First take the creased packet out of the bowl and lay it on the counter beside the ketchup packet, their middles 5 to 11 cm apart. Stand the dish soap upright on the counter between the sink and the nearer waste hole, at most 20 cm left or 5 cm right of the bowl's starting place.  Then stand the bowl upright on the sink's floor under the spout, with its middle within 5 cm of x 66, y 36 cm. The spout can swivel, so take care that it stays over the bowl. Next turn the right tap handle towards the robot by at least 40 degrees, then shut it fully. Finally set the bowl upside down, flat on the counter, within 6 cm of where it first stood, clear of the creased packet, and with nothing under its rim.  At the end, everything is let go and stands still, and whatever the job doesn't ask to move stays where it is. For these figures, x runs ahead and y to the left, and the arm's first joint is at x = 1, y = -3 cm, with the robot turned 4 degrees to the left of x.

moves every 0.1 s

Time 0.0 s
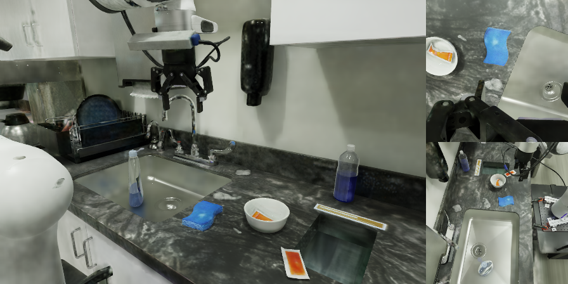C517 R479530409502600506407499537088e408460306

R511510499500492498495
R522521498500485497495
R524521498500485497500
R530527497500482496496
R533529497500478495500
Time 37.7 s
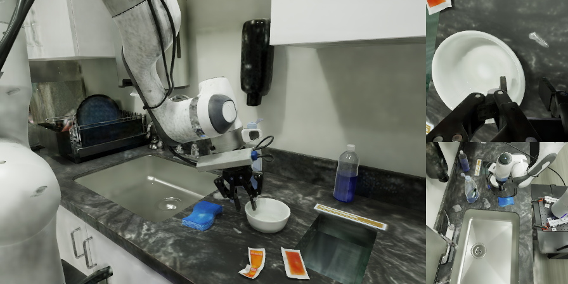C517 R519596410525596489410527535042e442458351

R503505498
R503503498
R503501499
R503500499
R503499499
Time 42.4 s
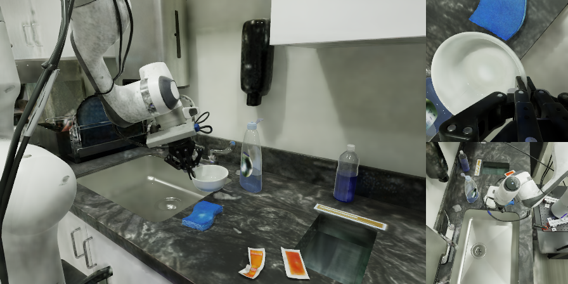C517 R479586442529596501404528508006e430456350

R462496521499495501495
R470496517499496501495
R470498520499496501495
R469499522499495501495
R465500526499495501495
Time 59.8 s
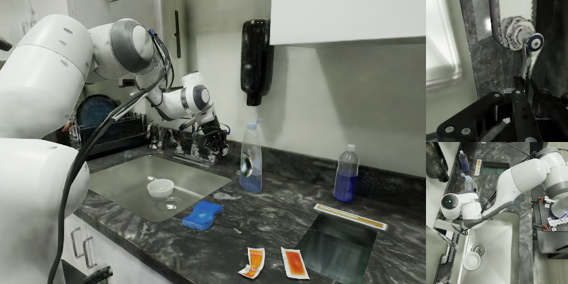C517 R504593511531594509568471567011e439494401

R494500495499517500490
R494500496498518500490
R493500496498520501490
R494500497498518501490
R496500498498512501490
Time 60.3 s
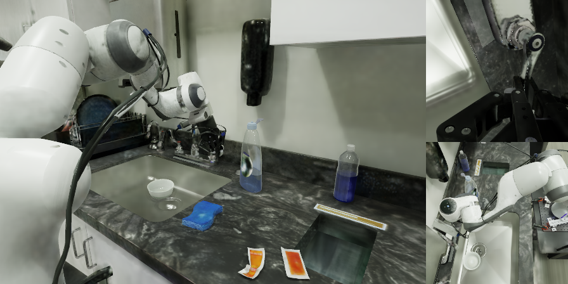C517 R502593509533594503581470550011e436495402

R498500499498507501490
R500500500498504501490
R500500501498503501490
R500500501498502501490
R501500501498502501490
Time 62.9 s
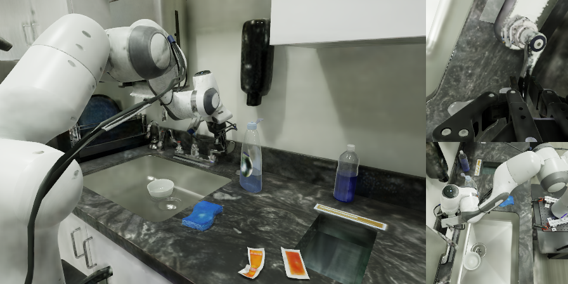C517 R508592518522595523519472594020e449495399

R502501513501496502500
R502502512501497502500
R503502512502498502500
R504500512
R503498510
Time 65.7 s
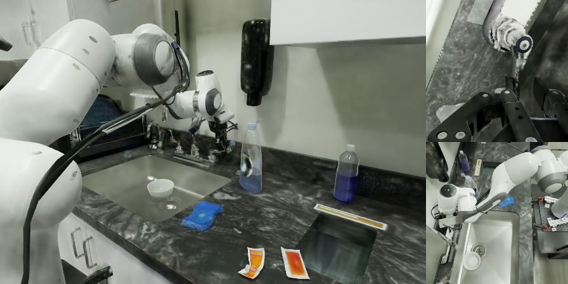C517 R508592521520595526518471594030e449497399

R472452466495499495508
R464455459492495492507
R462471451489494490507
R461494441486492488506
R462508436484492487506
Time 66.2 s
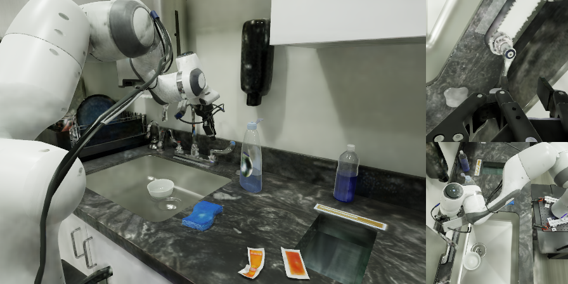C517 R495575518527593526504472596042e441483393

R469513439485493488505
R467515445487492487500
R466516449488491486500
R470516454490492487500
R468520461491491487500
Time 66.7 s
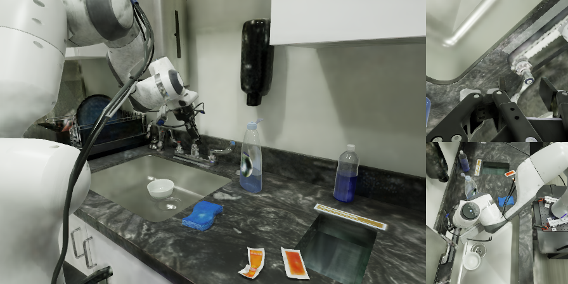C517 R480577510538590520486484598044e432477388

R468523466492491486500
R470524469493491486500
R468527473494491486500
R468528475494490486500
R470528478495490486500
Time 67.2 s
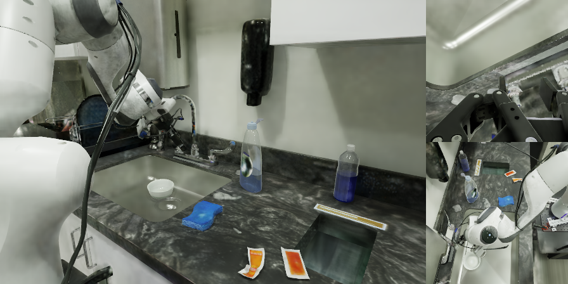C517 R464583508548584523469492595044e424476388

R471530481495489485500
R472532485496489485500
R473533487496489485500
R475534491496489485500
R476534494497488485500
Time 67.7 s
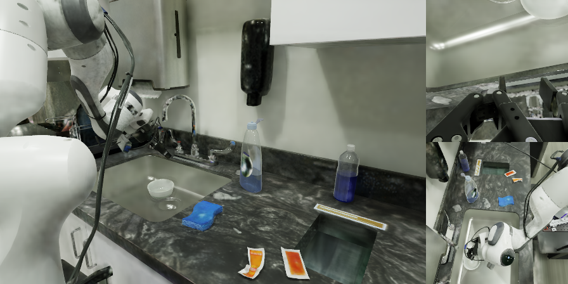C517 R448592509557577530453501588044e415479391

R479532496497489485500
R480532502498488485500
R482531507499487485500
R484531510500487485500
R485532513501487486500
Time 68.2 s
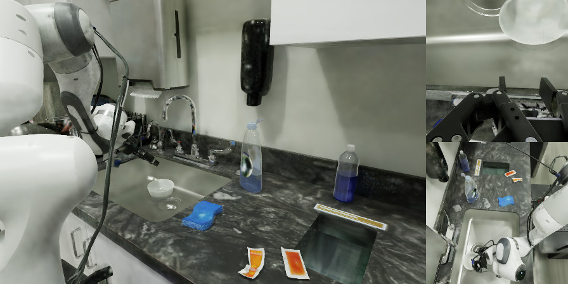C517 R434601513561569540438510578044e407486395

R485532516501487486500
R487531517501487487500
R495524513501490489500
R498521511501491491500
R502518510502492492500
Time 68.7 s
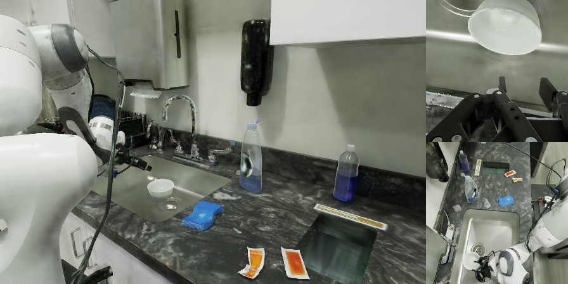C517 R424610520561562549428516568044e401495400

R503516508502493492500
R504515506501494493500
R505515504501495493500
R506513502501496494500
R508512501501496494500
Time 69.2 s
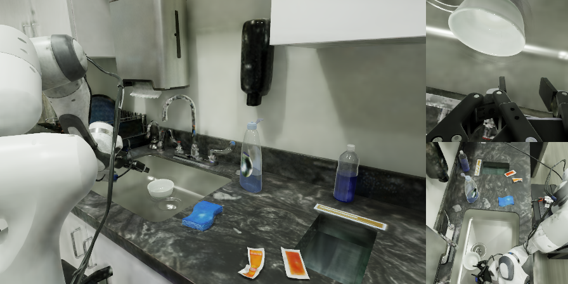C517 R420613524560559554425519563044e399500402

R508511500501496495500
R509510500501496495500
R509510499501497495500
R511508497501498496500
R512507496501499496500
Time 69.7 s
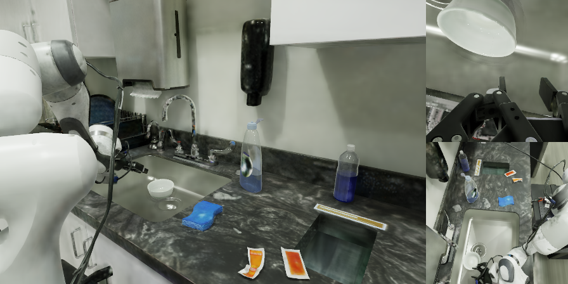C517 R418615526559557557423520560044e397502403

R514506494501499496500
R515505494501500497500
R515505493501500497500
R515504493501500497500
R513505492
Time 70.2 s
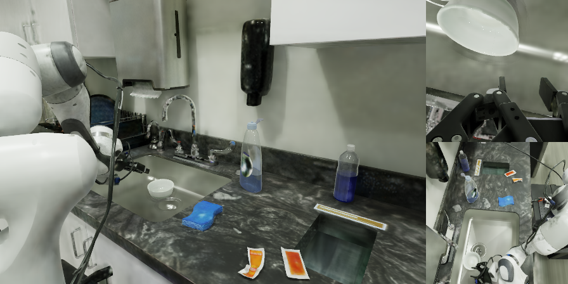C517 R420616527560555558423521560044e397503403

R508504492
R503502493
R500499495
R499498497
R500497498
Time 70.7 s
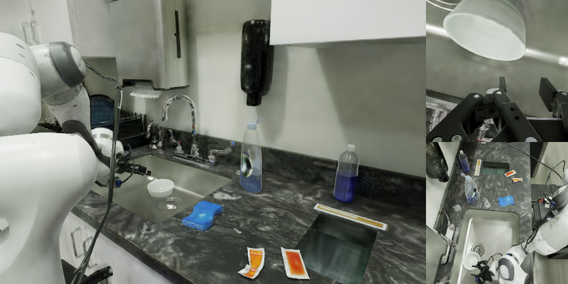C517 R422617525561554558423522560044e397504403

R500497498
R501497498
R500497498
R500498499
hold
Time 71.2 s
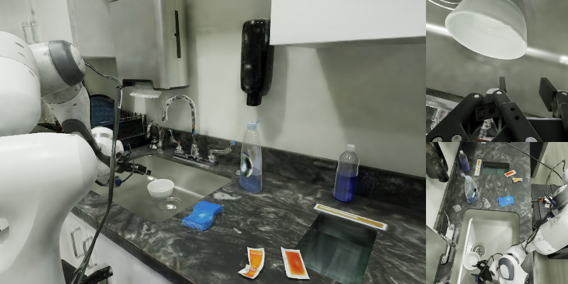C517 R422616525561555558423522560044e397503403

hold
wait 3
R505513505
R510523509
R513529511499500500500
R514532515
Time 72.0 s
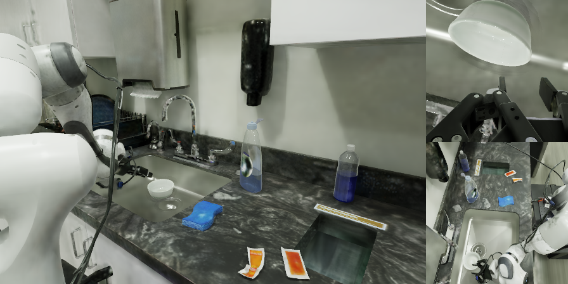C517 R424620524561555557423523560044e397505404

R511530518
R508527519
R505523518
R504520517
R503518516
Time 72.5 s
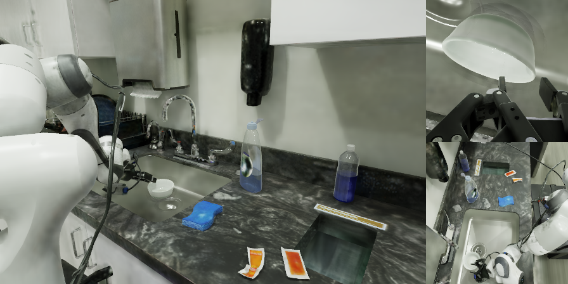C517 R427627526561556556423524560044e398511407

R503515515
R503515514
R503516514
R503516513
R502514512
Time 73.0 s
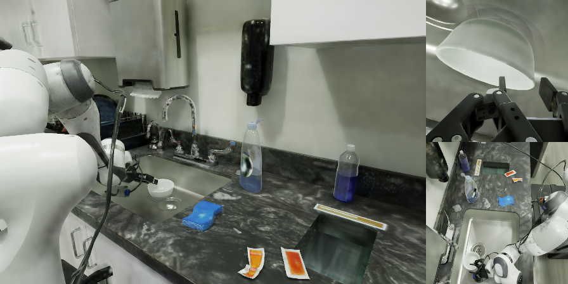C517 R428629527561555557423524560044e399514408

R501512511
R500509511
R500508510
R500507509
R500505507
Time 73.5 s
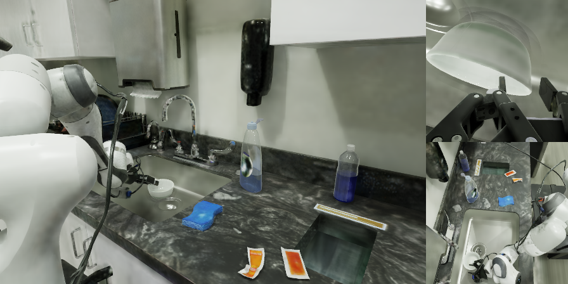C517 R429632529561555557423523560044e400517409

R499503504
R499500502
hold
R499498499
R500499498
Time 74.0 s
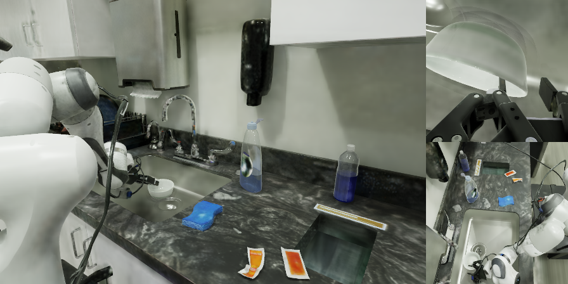C517 R428632531560555558423522560044e400518409

R500499497
R501499497
R501499497
R501499497
R501499497
R501499497
R501499497499500500460
R501499497499500500460
R501499497499500500460
R500499498499500500469
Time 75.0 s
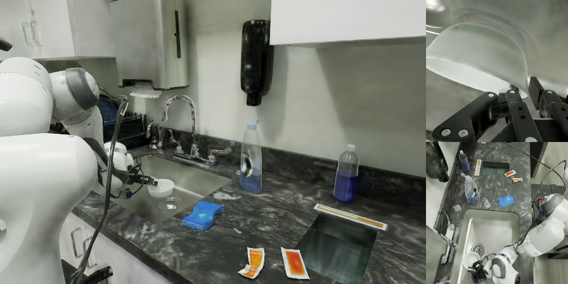C517 R428632531561555557423522560016e400518409

R500498498499500500480
R500498499499500500490
R500498500499500500491
R500498500500500499491
R500498501500499499491
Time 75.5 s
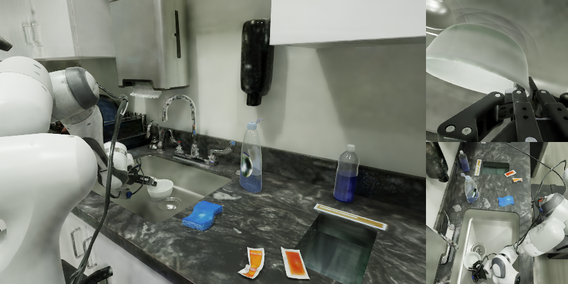C517 R428633530560556557423522560009e400518409

R500498501
R500498501
R500498501
R499498501
R503486491493500495491
R506473480487501490491
R508462470481503486491
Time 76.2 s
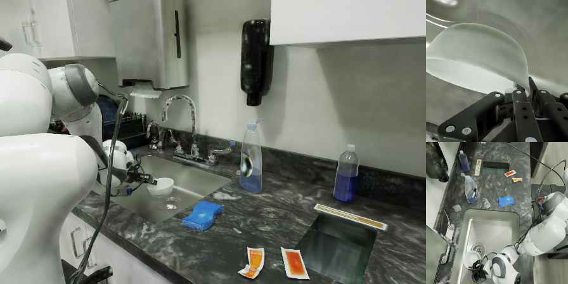C517 R430629528563556554424531557009e400515408

R509455463479505484491
R509454458477505484491
R510455456476505484491
R512458454475505485491
R514460453474505486491
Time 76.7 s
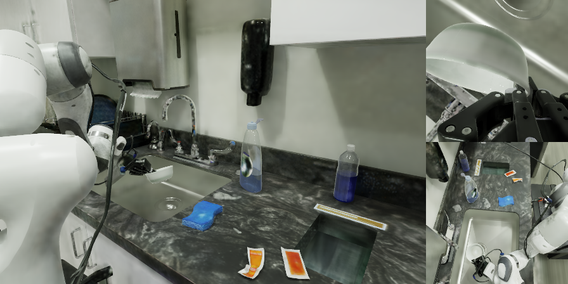C517 R433613516576555535435560547009e400501403

R517463452473505488491
R519465452473504490491
R520468452473504493491
R521471453473504496491
R516479464480504498491
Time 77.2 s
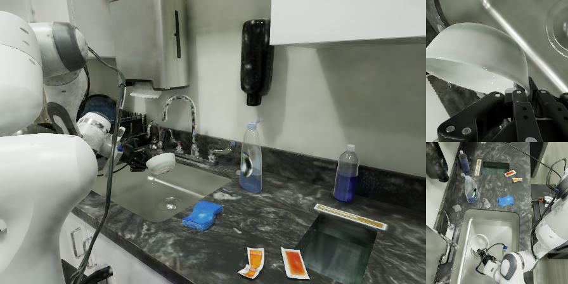C517 R440601501583554515444579525009e402492398

R518482464480504500491
R520483462478505502491
R516487469482505502491
R518485468481505502491
R519483465479504502491
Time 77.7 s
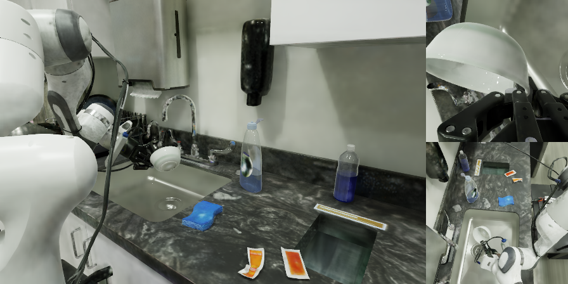C517 R447596490582557499443582505009e406486395

R515487471483504501491
R516485469482504502491
R518483465479505502491
R514486472484505502491
R515484470482505502491
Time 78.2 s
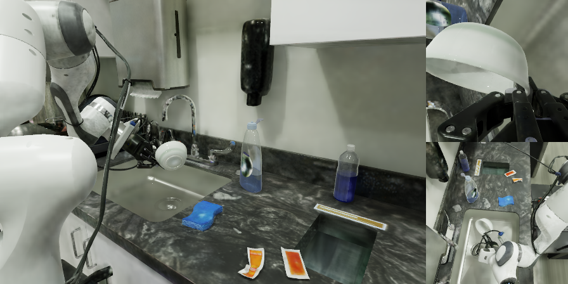C517 R453591480581556484442580487009e409483394

R517482466479505502491
R513486472484505501491
R515485470482505502491
R517483467480505502491
R513486473484505502491
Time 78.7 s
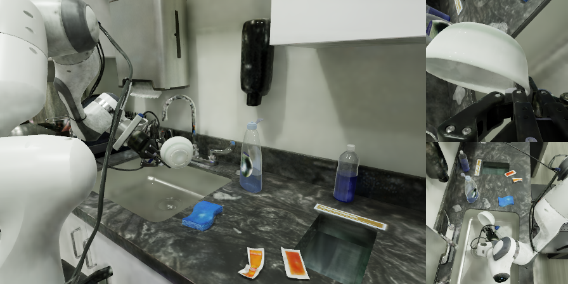C517 R460586469579552468440573469009e412481393

R515484471483505502491
R517483467480505502491
R513486472484505502491
R516487470484505503491
R519487467482505504491
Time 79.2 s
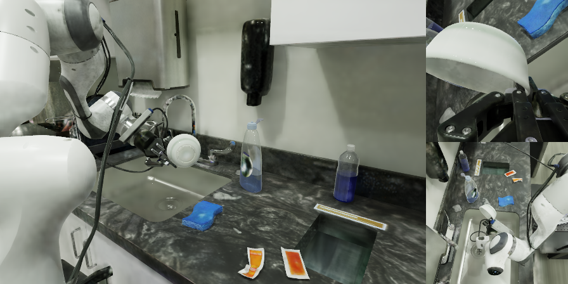C517 R466582459577545455436562455009e414481392

R517488469484505504491
R520489467485505505491
R522490464485506506491
R522491465485506506491
R524492463486506508491
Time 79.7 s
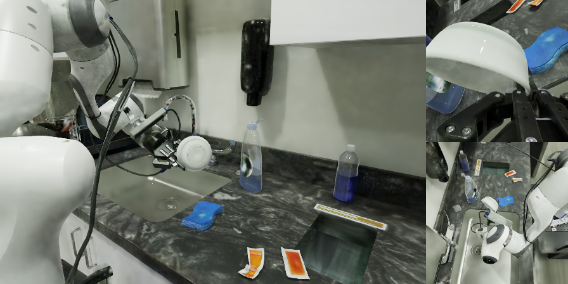C517 R475580447572540443431546444009e419479391

R526494462486506509491
R527494462487506509491
R529495461487507510491
R529496461488507510491
R529497460488507510491
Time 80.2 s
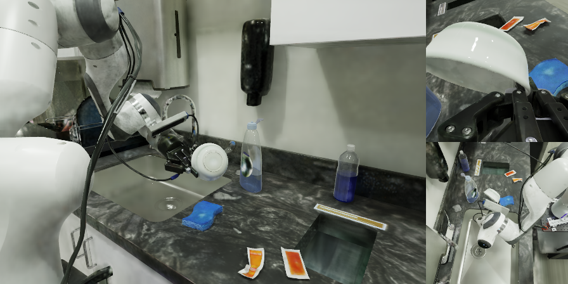C517 R487580434564538433423525441009e425477390

R520497472492506507491
R520498472492506507491
R521498472491506508491
R526499467490506510491
R521498475493506507491
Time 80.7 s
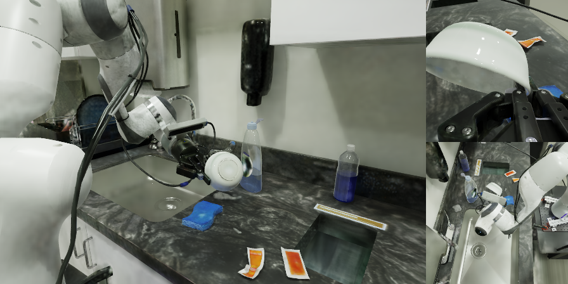C517 R496581422556536425419506442009e430477389

R522498473493506507491
R523499473492506508491
R527500468490506509491
R521499476493506506491
R524500475492506506491
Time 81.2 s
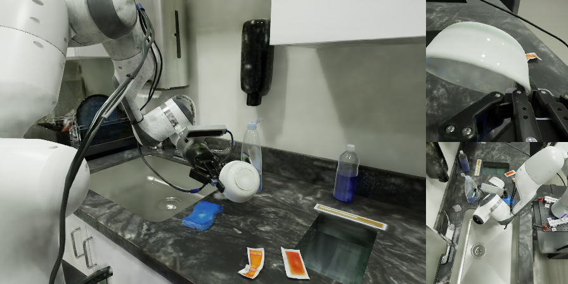C517 R505581411548533419416489446009e435477388

R526501474491505507491
R530502471489506508491
R524502478491505505491
R523508481492504503491
R521513486493503501491
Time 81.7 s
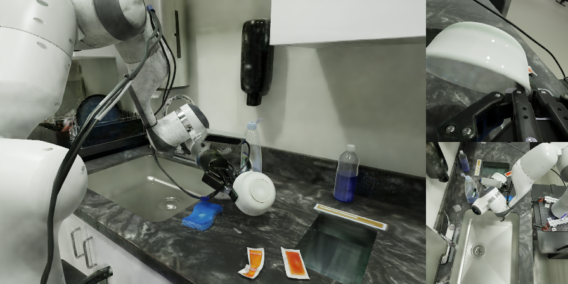C517 R512583401540530413416473452009e440478388

R520515488494502500491
R521516490495501500491
R521514493496501499491
R520511496497500498491
R518510500498500497491
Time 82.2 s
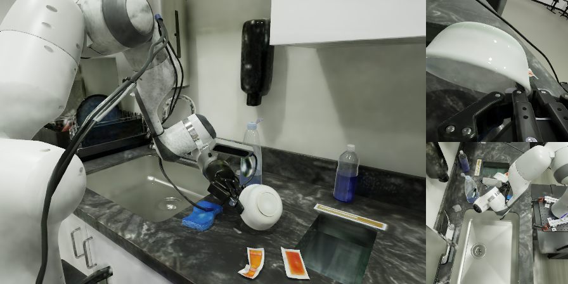C517 R515588395537527411417467456009e443481390

R516509504499500496491
R515509505500500496491
R515510506500500495491
R515510506500500495491
R515509506500500495491
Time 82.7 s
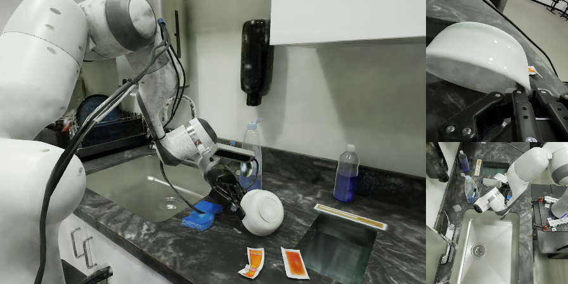C517 R516591394537527411417466456009e444483391

R515507506500500495491
R514506506500500495491
R514506507500500495491
R513506507500500495491
R513506507500500495491
R513506507500500495491
R512506506500500495491
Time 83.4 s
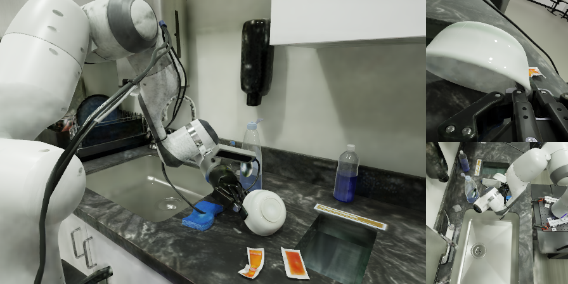C517 R518592395537526411417467455009e445484392

R508505504500501496491
R504503502
R500502501
R498501500
R497501500
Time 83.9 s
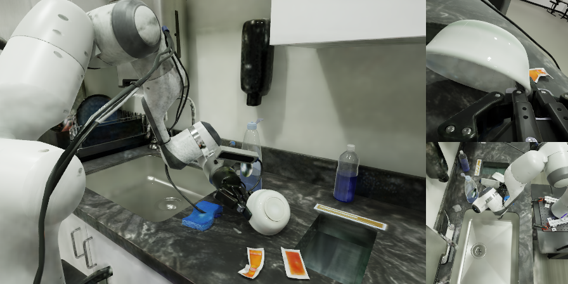C517 R520592396538525411416470456009e446486393

R497501499
R497501499
R497501499
R497501499
R497501499
R497501499
R497501499
R497501499501500500514
R497501499501500500508
R497501499500500501508
hold
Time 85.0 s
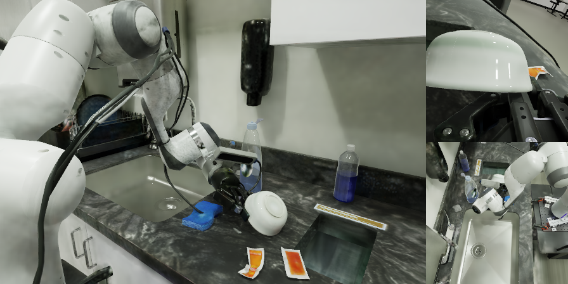C517 R519593396538525411416469455017e446486394

R500498499
R501497499
R501496499
R501496499
R501496500
R501496500
R500497500
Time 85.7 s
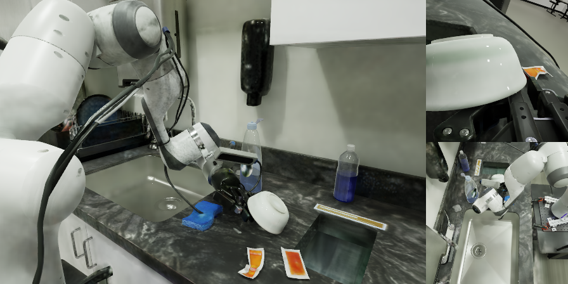C517 R519593396538525411416469456017e446486393

R500502502502500501500
R499507503504500501500
R498512504505500502500
R498514504506500502500
R497515505507500503500
